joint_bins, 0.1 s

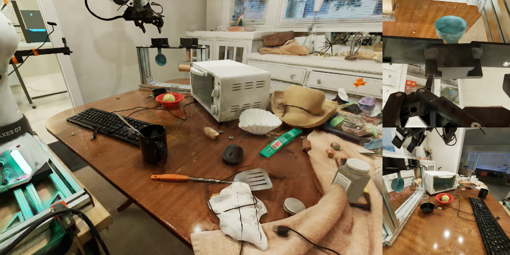R joints 37 18 -17 -103 30 159 -30, 729 282 343, 55 32 -77, -48 87 2, 84. Camera 15 -639 366, 65 59 -47, 67 -75 -2

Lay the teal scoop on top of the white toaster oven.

124 134 134 132 133 133 123 255
